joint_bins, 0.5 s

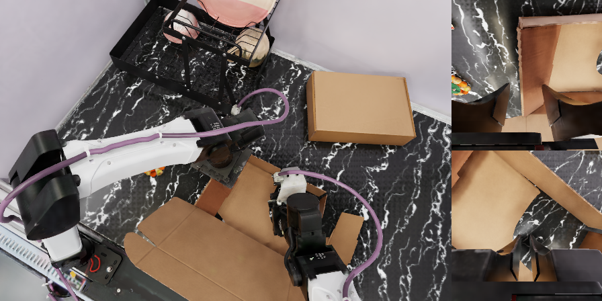R joints 35 95 43 4 -1 -1, 309 -82 20, 54 40 -74, 60 -80 0, 15. L joints -35 113 87 -56 -4 -31, 306 91 61, 15 -2 -99, -6 -100 1, 58. Camera 146 -20 750, 31 17 -94, 45 -89 -1

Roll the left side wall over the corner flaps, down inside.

128 128 128 128 128 128 46 129 128 125 131 129 128 170
